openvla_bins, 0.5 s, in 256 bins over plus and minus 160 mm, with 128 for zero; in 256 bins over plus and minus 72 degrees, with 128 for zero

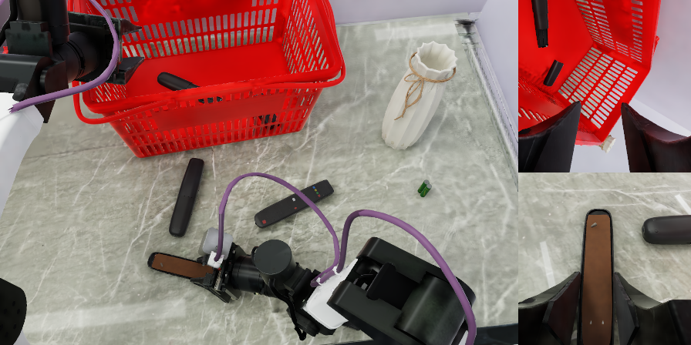R -109 176 864, -93 -10 35, 25 -87 42, 35. L -199 -200 750, 16 -42 89, 11 -89 -44, 46. Camera 870, 0 -44 -90

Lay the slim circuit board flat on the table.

128 128 128 128 128 128 0 125 170 105 117 128 129 127
